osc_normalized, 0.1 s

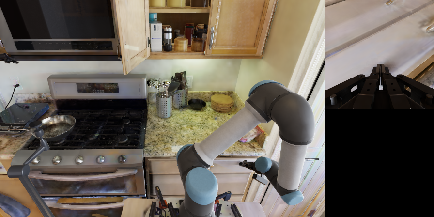R 366 -359 -82, 71 41 -58, 1 82 58, 1. Camera -446 150 820, 86 -1 -52, -1 -100 0

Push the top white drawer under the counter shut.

[-0.003, 0.002, 0.000, 0.000, 0.000, 0.000, 0.99]
